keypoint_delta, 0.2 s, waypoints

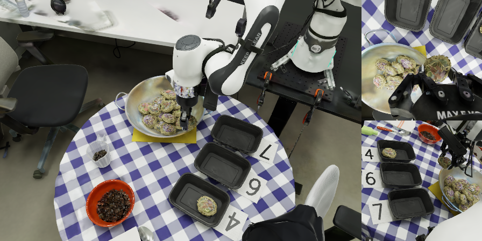R 20 800 592, 0 100 -5, -20 -5 -98, 57. Camera 958, 0 80 60, 100 0 0

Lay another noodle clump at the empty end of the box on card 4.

R500503436499498466508503544
